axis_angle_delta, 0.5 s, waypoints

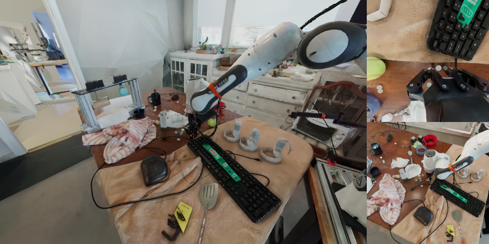R 699 -75 13, -1 1 -100, 22 98 0, 30. Camera 389 539 522, 45 -73 -51, -85 -52 -1

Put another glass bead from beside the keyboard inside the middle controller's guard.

position: 0.7 -0.1 -0.5; rotation: -0.37 -0.12 -0.92 0.7
